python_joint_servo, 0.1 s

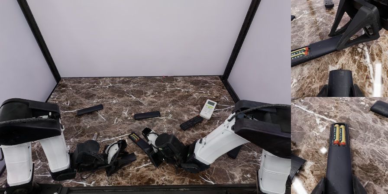R joints 73 109 38 33 17 13, 195 -16 17, 53 60 -60, 74 -67 0, 37. L joints -65 112 13 74 -1 1, 149 74 15, 38 -82 -44, -91 -42 -1, 36. Camera -174 -20 663, 73 3 -68, 4 -100 -1
right.servo_j([1.277, 1.909, 0.663, 0.567, 0.299, 0.223])
right.gripper.move(0.037)
left.servo_j([-1.136, 1.953, 0.219, 1.283, -0.010, 0.017])
left.gripper.move(0.036)

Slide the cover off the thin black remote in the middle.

right.servo_j([1.276, 1.909, 0.671, 0.543, 0.297, 0.219])
right.gripper.move(0.000)
left.gripper.move(0.031)
